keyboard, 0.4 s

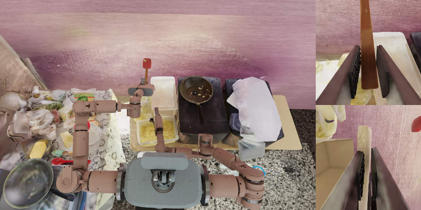R -11 1259 643, -12 6 99, 2 -100 7, 7. L -83 1065 739, 11 64 76, 99 -7 -8, 19. Camera 1506, 0 88 48, 100 0 0

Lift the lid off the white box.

R> r7 x7 L> x19
